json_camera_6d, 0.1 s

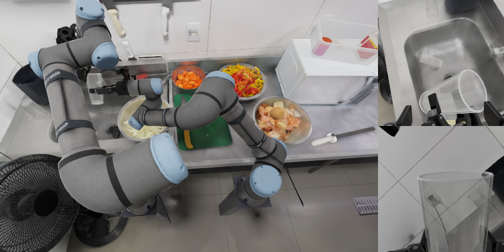R -452 -173 875, -100 6 -2, -3 -34 94, 63. L -426 -223 778, -46 37 81, 20 -85 49, 87. Camera 978, -1 -51 -86
{"right": {"position": [-0.452, -0.173, 0.875], "rotation": [-0.048, -0.940, -0.339, -0.035, -0.337, 0.941], "gripper": 0.063}, "left": {"position": [-0.426, -0.223, 0.778], "rotation": [-0.867, -0.386, -0.316, 0.197, -0.847, 0.494], "gripper": 0.087}}

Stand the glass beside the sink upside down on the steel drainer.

{"right": {"position": [-0.452, -0.172, 0.875], "rotation": [-0.060, -0.977, 0.205, -0.005, 0.206, 0.979], "gripper": 0.023}, "left": {"position": [-0.420, -0.223, 0.777], "rotation": [-0.867, -0.386, -0.316, 0.197, -0.847, 0.494], "gripper": 0.087}}
